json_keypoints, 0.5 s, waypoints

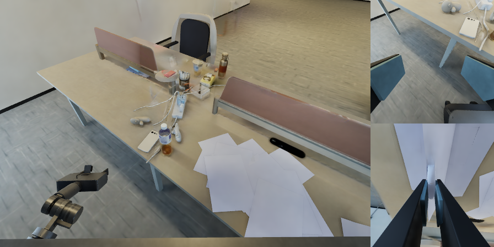R 123 -761 131, 21 -11 -97, 41 91 -2, 8. L 480 402 112, 74 1 -67, 2 -100 1, 82. Base. Camera 71 3 846, 70 -1 -71, -1 -100 1
{"right": {"points": [97.4, -748.0, 247.1, 116.8, -774.3, 130.8, 128.3, -748.4, 130.3]}, "left": {"points": [390.5, 401.1, 192.4, 481.0, 351.1, 113.0, 478.7, 453.1, 111.8]}, "base": [0.0, 0.0, 0.000]}

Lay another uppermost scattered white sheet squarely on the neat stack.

{"right": {"points": [47.4, -797.3, 176.8, 70.3, -819.4, 60.7, 78.5, -801.2, 60.6]}, "left": {"points": [390.5, 401.1, 192.5, 481.0, 351.1, 113.1, 478.8, 453.1, 111.9]}}
